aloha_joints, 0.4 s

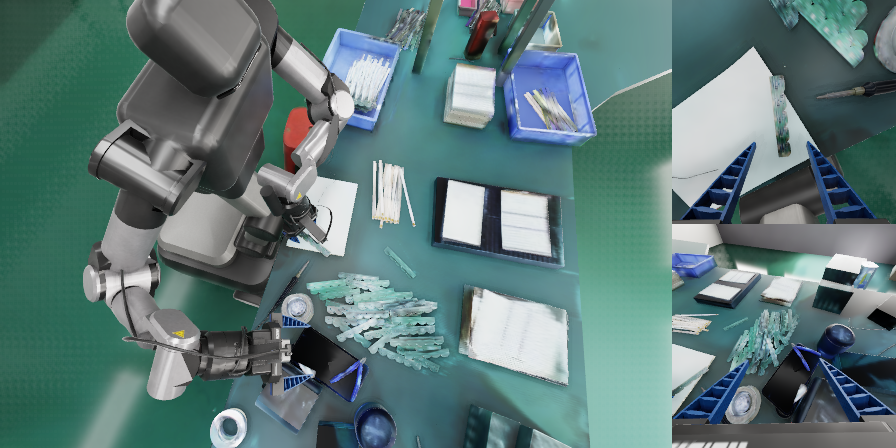R joints 19 -37 -44 -118 96 -70 49, 335 -415 254, 75 30 -59, 39 -92 2, 101. L joints -56 11 -83 -105 35 90 11, 196 -75 51, 19 -8 -98, -43 -90 -1, 70. Camera 404 -400 1038, -11 36 -93, 95 30 0
[-0.983, 0.183, -1.446, -1.835, 0.603, 1.565, 0.190, 0.69, 0.324, -0.654, -0.776, -2.066, 1.681, -1.220, 0.860, 1.00]

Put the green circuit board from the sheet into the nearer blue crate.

[-0.981, 0.180, -1.505, -1.788, 0.583, 1.491, 0.170, 0.38, 0.324, -0.654, -0.776, -2.066, 1.681, -1.220, 0.860, 1.00]
